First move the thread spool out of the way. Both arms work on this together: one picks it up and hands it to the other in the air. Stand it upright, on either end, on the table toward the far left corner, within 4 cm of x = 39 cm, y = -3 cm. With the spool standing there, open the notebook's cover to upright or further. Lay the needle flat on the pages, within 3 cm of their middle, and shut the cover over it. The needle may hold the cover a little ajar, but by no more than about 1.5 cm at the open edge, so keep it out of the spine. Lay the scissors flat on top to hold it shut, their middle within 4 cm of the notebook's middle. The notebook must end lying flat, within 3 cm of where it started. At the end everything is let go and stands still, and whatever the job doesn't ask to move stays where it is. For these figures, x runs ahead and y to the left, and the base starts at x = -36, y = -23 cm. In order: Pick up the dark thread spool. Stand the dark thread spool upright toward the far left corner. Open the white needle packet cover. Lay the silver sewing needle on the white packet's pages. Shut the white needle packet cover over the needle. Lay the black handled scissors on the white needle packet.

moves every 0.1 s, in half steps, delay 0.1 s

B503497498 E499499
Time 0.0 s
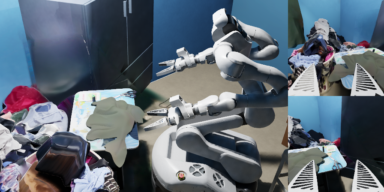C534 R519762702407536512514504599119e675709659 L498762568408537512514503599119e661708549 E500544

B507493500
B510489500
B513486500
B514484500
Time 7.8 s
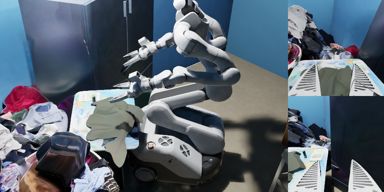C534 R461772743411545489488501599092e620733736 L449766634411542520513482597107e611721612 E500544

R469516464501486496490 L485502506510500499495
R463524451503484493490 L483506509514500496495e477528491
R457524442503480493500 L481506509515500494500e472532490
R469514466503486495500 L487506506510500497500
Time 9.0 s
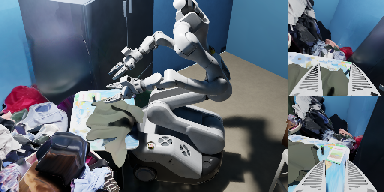C534 R441785715426556464456501590060e584755752 L440770639415543530510456589091e598737613 E500544

R469514468503488495490 L486504504510500497496
R465524451503482492490 L483506507513498494495
R456524448503480492500 L481508507515498494500e469522494
R467512468501488496500 L486504504510500497500e481508482
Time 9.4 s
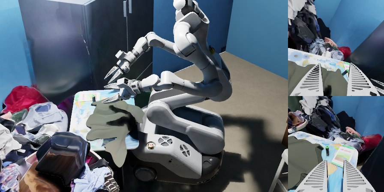C534 R435790706433560456447502585049e570757755 L437771641416543534508448585087e593741614 E500544

R467514468501488496490 L486506500508500497495
R467522454503484493490 L482506505512500496495
R463518457503484495500 L483506507512500496500
R467512466501486496500 L487504506510500497500e482508486
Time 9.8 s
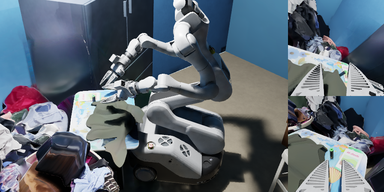C534 R429794698440563451439503579039e557757757 L435772642417542537507442581081e589743613 E500544

R479504483502492498500 L492504503506500497500e493498479
R482502486502494498494 L493504497504498497500
R487510480502492498494 L494504501506498497500
R487508480500494498500 L492502501
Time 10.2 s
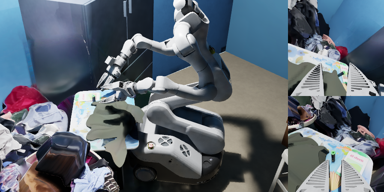C534 R426796694444565449435503576033e550756757 L433773643418542538505438579081e587744611 E500544

R487504482500494498500 L494504501504500499500e493498481
R491504483 L496502501e497494476
R492500487500496498500 L498506500502500498500
R494502487e481494507 L498504502
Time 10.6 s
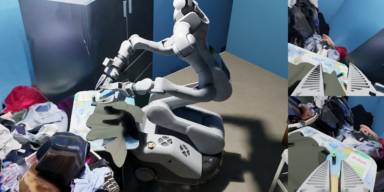C534 R424797692446566447433504574033e546755758 L432773643418542539504437577081e585744609 E500544

R494502487500496500500 L498502502502502498500
R491504495 L498502502
R491504493502496500500 L496502501502500500500e498496486
R495502495 Le502494488
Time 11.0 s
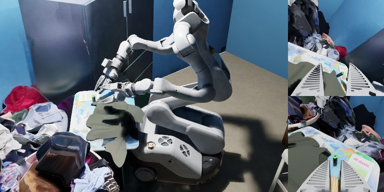C534 R423798690447566446431504572033e543755758 L432773643418541540505435576081e584745609 E500544

R497498496 L502504500
L502504502
R503500495
R503500495
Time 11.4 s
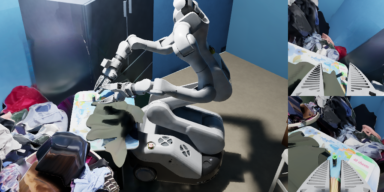C534 R422797690448566446431504572033e542755759 L432773644418541540504435576081e585744608 E500544

R503502495
R502500498
hold
hold
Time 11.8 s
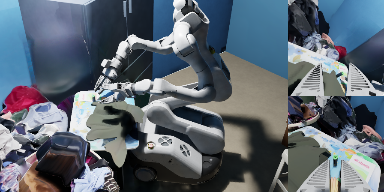C534 R422797689448566446430504572033e541755758 L432773644418541540504435576081e585744608 E500544

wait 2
R486520486
R472538472
R463534471
R464528477
R474516486
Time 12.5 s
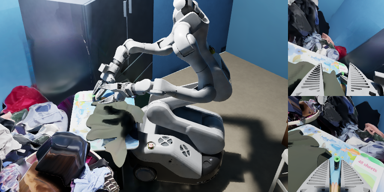C534 R418805684449567445430505571033e539754755 L432773644418541540504435576081e585744608 E500544

R481508493
R488500498500502500495
R492498501500502500495
R494498503500502502492
